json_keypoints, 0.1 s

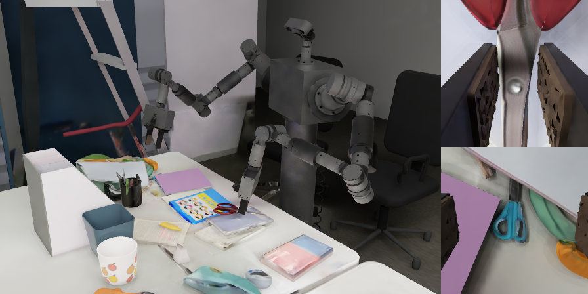R 558 -217 165, 27 13 -95, 45 -89 1, 60. L 347 299 64, 17 -12 -98, -58 -82 0, 19. Camera 934 1675 846, -32 -88 -34, -94 34 0
{"right": {"points": [525.3, -231.7, 279.9, 539.6, -180.8, 165.0, 575.6, -252.5, 165.7]}, "left": {"points": [327.1, 313.7, 181.6, 335.9, 283.5, 64.1, 358.5, 315.2, 64.1]}}

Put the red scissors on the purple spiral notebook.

{"right": {"points": [524.5, -229.6, 279.5, 538.6, -179.0, 164.5, 574.4, -250.3, 165.2]}, "left": {"points": [327.3, 314.2, 168.6, 341.5, 291.4, 51.2, 353.1, 307.7, 51.2]}}
